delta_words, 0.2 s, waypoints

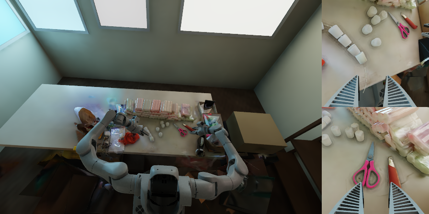R 357 1230 685, -47 78 41, 66 0 75, 56. L -108 1131 578, 52 85 4, 83 -50 -24, 56. Camera 1327, 2 78 63, 100 -3 0

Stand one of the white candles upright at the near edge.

R right 0 tipaway 0 open 2 L right 4 down 4 away 6 tipnear 1 ccw 1 tipleft 1 close 1
